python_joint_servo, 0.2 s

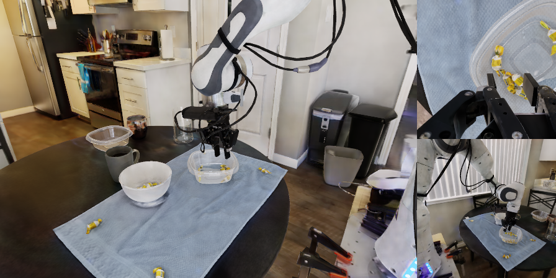R joints 11 22 -19 -120 9 131 82, 534 -72 102, -16 1 -99, 98 -8 -16, 36. Camera 130 571 502, 53 -74 -41, -82 -58 -1
arm.servo_j([0.187, 0.388, -0.326, -2.099, 0.163, 2.293, 1.424])
arm.gripper.move(0.036)

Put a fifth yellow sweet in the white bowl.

arm.servo_j([0.171, 0.474, -0.304, -2.098, 0.206, 2.369, 1.396])
